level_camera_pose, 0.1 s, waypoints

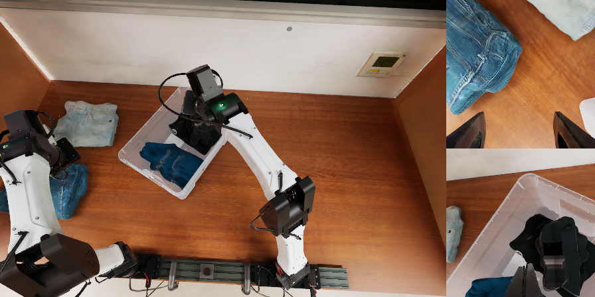R -74 606 470, -33 69 64, 93 36 9, 0. L -452 663 290, -27 91 30, 74 0 68, 50. Camera 893, 2 89 45, 100 -2 0
R482652367467569564593536509000 L387666322473591530574500568050

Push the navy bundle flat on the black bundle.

R474653371470570565594534506000 L387666323472591531574500567050
